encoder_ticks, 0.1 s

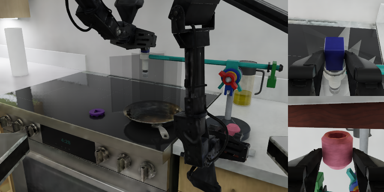R joints 44 66 30 81 -84 -171, 355 -239 66, 78 -61 -15, 62 78 3, 39. L joints -28 34 5 -2 -25 3, 584 5 272, 87 -42 -27, -44 -90 0, 24. Camera -290 7 397, 94 0 -33, 0 -100 0
2547,2800,2385,2968,1098,97,39,1727,2432,2107,2023,1758,2084,24

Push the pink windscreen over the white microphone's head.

2539,2650,2477,2880,1215,289,27,1727,2432,2107,2023,1758,2084,11
